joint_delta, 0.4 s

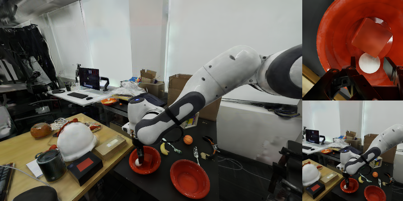R joints 17 79 9 -56 -15 134 -33, 686 282 54, 1 -4 -100, -87 49 -3, 50. Camera 322 527 563, 70 -61 -36, -66 -76 1

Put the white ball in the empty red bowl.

R497566517591514477482501
